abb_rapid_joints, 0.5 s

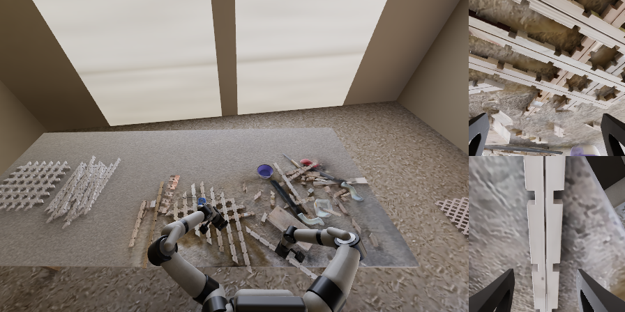R joints -77 40 -108 -99 -101 -41 -5, 308 -161 46, 3 4 -100, -80 60 0, 47. L joints 42 146 52 -118 -78 -30 16, 457 187 142, 24 -30 -92, 77 63 0, 87. Camera -64 74 1239, 69 2 -72, 0 -100 -3
T_ROB_R: MoveAbsJ [-77.3,39.8,-107.6,-98.7,-101.5,-41.4,-4.9], vmax, fine, tool0;
T_ROB_R: g_MoveTo 47.3;
T_ROB_L: MoveAbsJ [41.8,146.0,52.4,-118.2,-77.7,-30.1,16.5], vmax, fine, tool0;
T_ROB_L: g_MoveTo 87.1;

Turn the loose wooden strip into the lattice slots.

T_ROB_R: MoveAbsJ [-75.8,39.2,-107.5,-97.7,-102.1,-40.5,-5.5], vmax, fine, tool0;
T_ROB_R: g_MoveTo 47.8;
T_ROB_L: g_MoveTo 87.0;
